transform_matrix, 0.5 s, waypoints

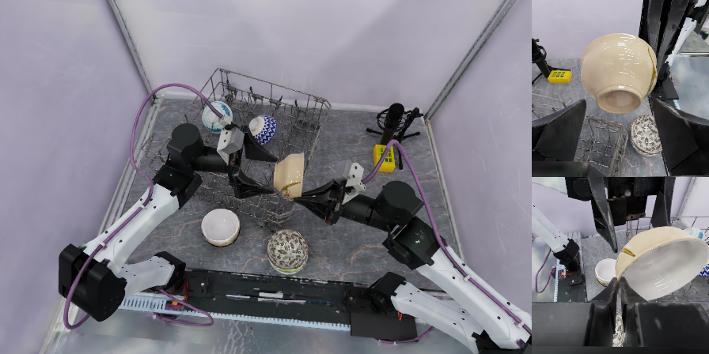R 146 -28 342, 26 96 -1, 96 -26 -1, 5. L 204 41 343, -2 -100 2, -100 2 2, 84. Camera -161 27 940, 51 4 -86, 9 -100 1
right matrix: 0.013 0.965 0.262 0.146 0.011 -0.263 0.965 -0.028 1.000 -0.010 -0.014 0.342; gripper: 0.005
left matrix: 0.019 -1.000 -0.020 0.204 0.024 0.020 -1.000 0.041 1.000 0.018 0.024 0.343; gripper: 0.084

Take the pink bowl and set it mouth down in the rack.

right matrix: 0.013 0.964 0.264 0.146 0.011 -0.264 0.964 -0.028 1.000 -0.009 -0.014 0.342; gripper: 0.000
left matrix: 0.020 -1.000 -0.021 0.204 0.024 0.022 -0.999 0.041 1.000 0.020 0.024 0.343; gripper: 0.017
